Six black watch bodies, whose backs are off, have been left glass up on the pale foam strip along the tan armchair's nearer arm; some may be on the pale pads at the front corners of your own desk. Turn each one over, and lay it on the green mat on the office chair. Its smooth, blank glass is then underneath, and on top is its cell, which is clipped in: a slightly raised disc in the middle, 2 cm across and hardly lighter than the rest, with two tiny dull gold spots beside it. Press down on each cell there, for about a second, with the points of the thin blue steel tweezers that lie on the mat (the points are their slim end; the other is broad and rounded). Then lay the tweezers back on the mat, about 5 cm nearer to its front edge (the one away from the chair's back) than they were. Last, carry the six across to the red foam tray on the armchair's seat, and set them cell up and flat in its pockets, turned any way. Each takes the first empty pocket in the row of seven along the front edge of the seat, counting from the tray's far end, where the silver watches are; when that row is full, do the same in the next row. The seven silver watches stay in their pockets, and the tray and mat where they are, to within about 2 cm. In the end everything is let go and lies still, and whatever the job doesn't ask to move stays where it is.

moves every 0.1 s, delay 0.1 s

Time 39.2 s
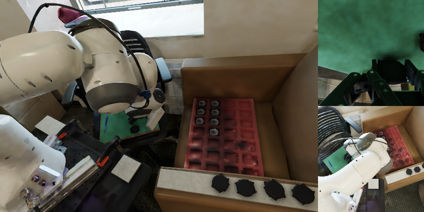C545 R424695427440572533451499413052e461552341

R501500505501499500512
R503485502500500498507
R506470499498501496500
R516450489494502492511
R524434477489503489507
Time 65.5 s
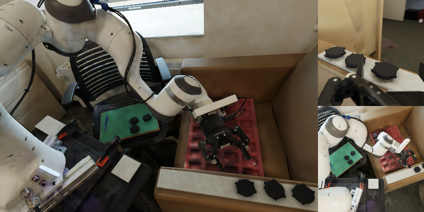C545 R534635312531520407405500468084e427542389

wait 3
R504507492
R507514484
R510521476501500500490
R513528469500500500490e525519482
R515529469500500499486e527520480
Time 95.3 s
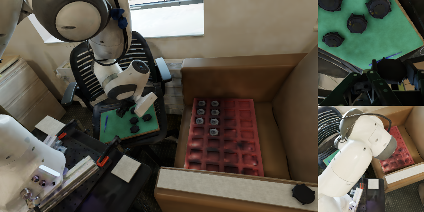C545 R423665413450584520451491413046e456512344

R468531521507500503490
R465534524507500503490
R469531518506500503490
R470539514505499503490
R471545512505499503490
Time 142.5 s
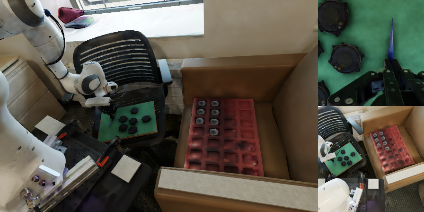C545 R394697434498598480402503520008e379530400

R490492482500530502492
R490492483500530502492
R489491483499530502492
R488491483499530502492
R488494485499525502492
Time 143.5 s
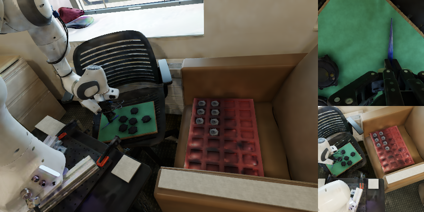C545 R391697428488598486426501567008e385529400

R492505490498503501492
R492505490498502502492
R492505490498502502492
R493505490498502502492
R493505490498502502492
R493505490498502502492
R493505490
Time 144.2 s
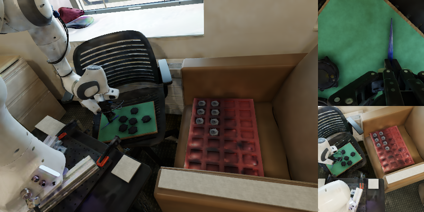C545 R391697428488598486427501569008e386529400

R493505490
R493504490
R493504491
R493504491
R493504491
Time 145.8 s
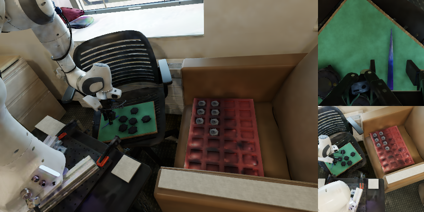C545 R389694426476594474428501570055e389528400

R523471526484500516521
R522481523486499513512
R518491519489499510511
R514498516491498507500
R513499515491497506508
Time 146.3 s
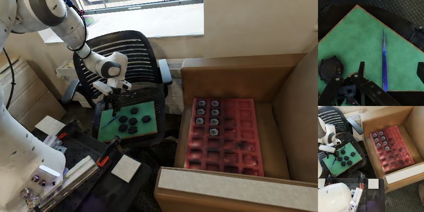C545 R394686432456579458429499571080e399533399

R513498516491497506508
R515496518491498506506
R515496516494498503500
R515496514496498501500
R513496511498498499500
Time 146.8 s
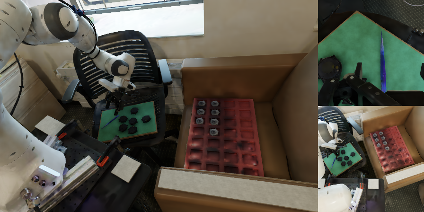C545 R395686434450571451429499571088e403542399

R510494509499498498500
R509493509499497498500
R509492508499497498500
R508492507499498498500
R507495504
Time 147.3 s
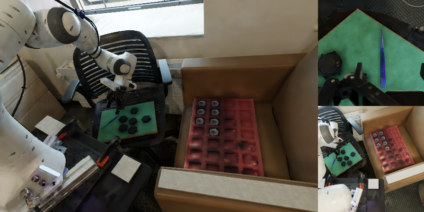C545 R396685436451571450428500570087e403545398

R504498500
R502500498
R500501498
R499501498
R499501499
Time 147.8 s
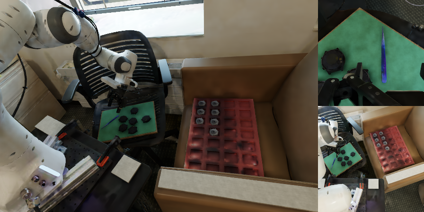C545 R398685436451571449428501569087e403545398

hold
hold
hold
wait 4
R494504494499501502489
R489509489498501503489
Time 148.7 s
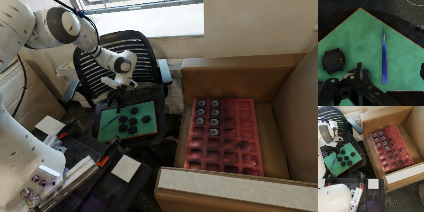C545 R398685436452571448428501569085e403546398

R484516482496501505477
R479521477495502506486
R478523479496502506475
R480524484498502506485
R484521492499502505480
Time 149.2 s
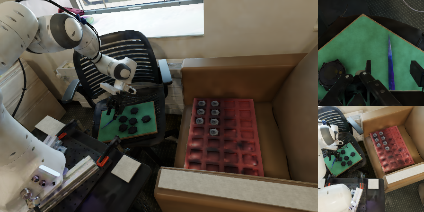C545 R393691428450566444427503569058e403550398

R488519498501502504488
R491513503502502503492
R494508505502502503500
R495505507502502502500
R496503507502502502500
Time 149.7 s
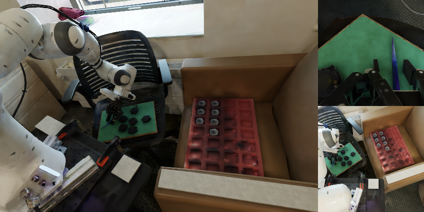C545 R390696425449564443427503569042e402555397

R496504507502502502484
R496504507502502502484
R497505506502502502461
R500505502501501501471
R501506501501501501474
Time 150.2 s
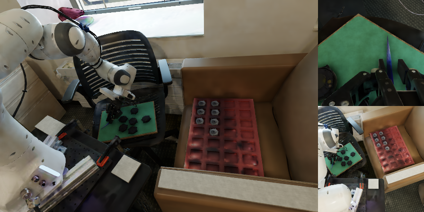C545 R389696427447564445428501570022e402555397

R503506499501500500481
R506495496503500497491
R506484495506500494493
R508473496511503489493
R510461496514506484493
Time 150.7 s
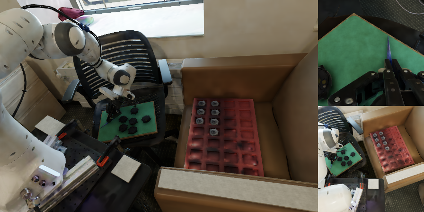C545 R388696428447566448430500571007e402552397

R511456494515510482493
R510453487513513482493e491403496
R510458481511515482493e492415493
R510464478509517482493
R509470478507518483493
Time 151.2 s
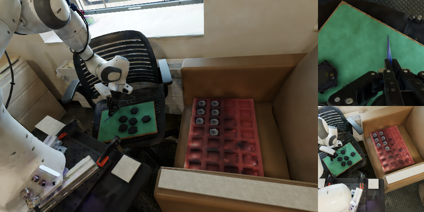C545 R393689433457586472444499583007e400530398

R509474480506519483493
R509476483505520482493
R509477485504520482493
R509477486503520482493
R509478487503520481493
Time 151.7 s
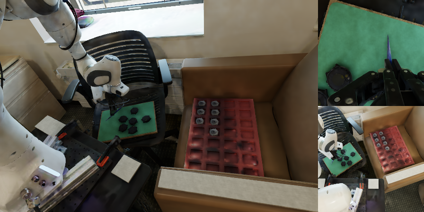C545 R398686431470595489468501595007e397520397

R510478488502520481493
R510479488501520481493
R511479489500520481493
R513479489499520481493
R514479490498520481493
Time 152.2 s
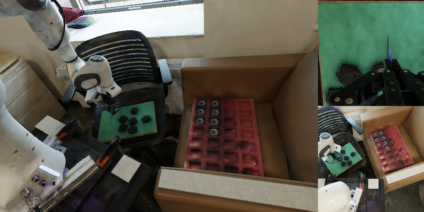C545 R402684431489599496494503600007e387517397

R514479491498520480493
R514479492497520480493
R514480492497520480493
R514483491496521481493
R514486490494521482493
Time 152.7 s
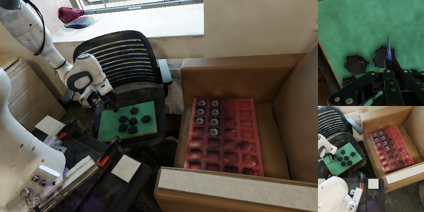C545 R406679431510599493522504597007e365518395

R516488490493521482493
R517489491492520482493
R515492494494514487493
R515493496494513488493
R515494496493514489493
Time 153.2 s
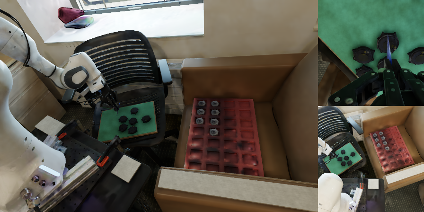C545 R409677430524596483544505590007e346524390

R515493497493513490493
R514492498492513489493
R512492498492514488493
R510492497493511490493
R507494498495506493493
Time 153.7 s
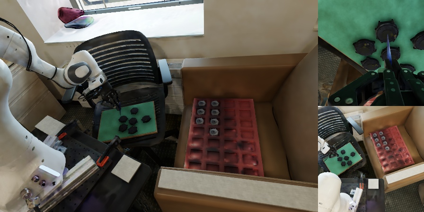C545 R412676429530591470560506580007e341530388

R506495497497503496493
R504494496498501498493
R504493496
R502492497
R501492497
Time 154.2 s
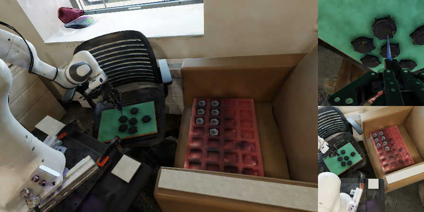C545 R414676429533588467563505578007e339534388

R499494497
R498496497
R497497497
R498497497
R498497498
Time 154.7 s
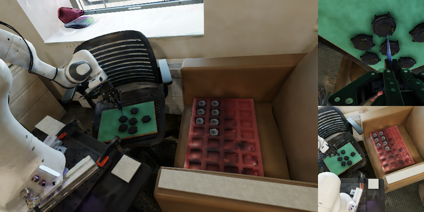C545 R414675429534588466563506578007e339533387

R499497498
R499498499
R499498499
hold
hold
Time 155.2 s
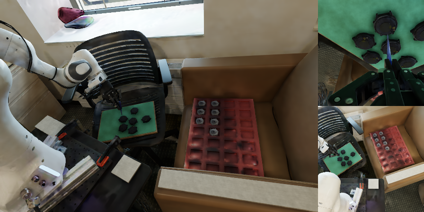C545 R414674428533588466563506577007e339532387

hold
R500502501
R500502501
R500502501
R500502501
R500502501
R499504502498500498493
R498506504497500495493
R498507504496500495493
R499510505497500495493
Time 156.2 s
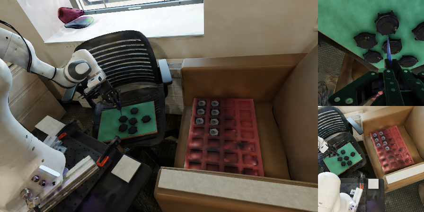C545 R413674428534587465563507577007e339532387

R502512504498500496493
R505513503499500496493
R505513502499501497493
R504511502499501497493
R503509503
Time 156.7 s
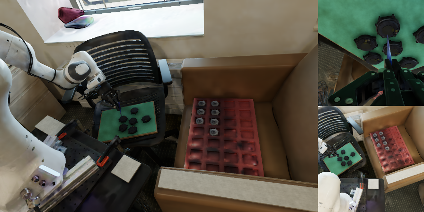C545 R413676428536586464563507578007e338535387

R503507503
R503506503
R503506502
R503506502
R503505502
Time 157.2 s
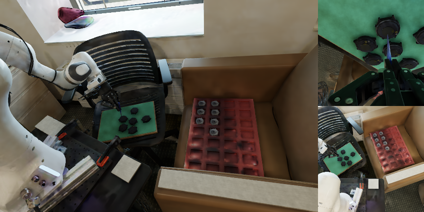C545 R412677429536586463563506577007e338536387

R504504502
R503502502
R502500502
hold
R499498500
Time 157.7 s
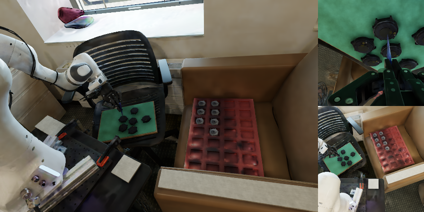C545 R414678429538585463563506577007e338539387

R498498500
R498499499
R498499499
R498499499
R498499499
R499499499
R499499499
R499499499
R499500498
R499502498
R500504498
R500506498
R499507498
R498508499
R498509500
R498510501
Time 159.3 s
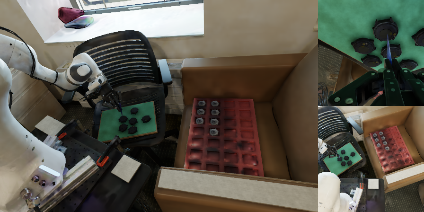C545 R413679429537585463564506577007e338539387

R498510502
R499509502
R500509503
R501508503
R501508503
R501508502
R501507502
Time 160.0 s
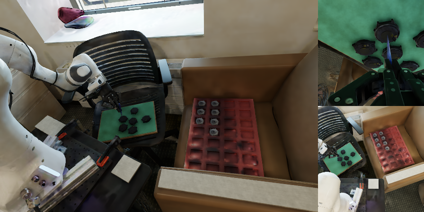C545 R412679429537585463564506577007e338539387

R501507502
R501506502
R501506502
R501506502
R501506502
R501505502
R501505502
R501505502
R501505502
R501505502
R501505502
R500498501
R500491500
R501484501
R502476502
R512473512500496500493
R522473519500494500493
R524475519499492501493
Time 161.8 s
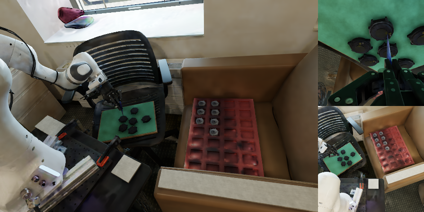C545 R415677432539585464563504578007e338539387

R528482522498491501493
R528489523498491501493
R528494523498492501493
R526496522498492501493
R520497516498493500493
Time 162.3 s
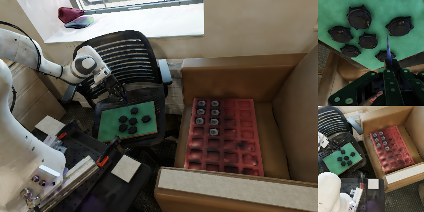C545 R423673439541585466557504582007e342539390

R516500513498494500493
R513502511498494499493e512503506
R510502508498495499493
R508504506499496500493
R505506504
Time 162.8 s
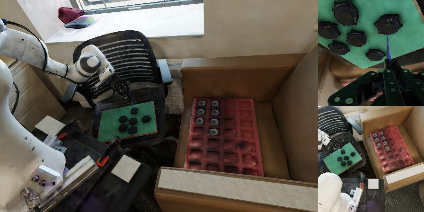C545 R428674443543584467554506584007e347542392

R504505503
R503506503
R503506504
R503506504
R503505504
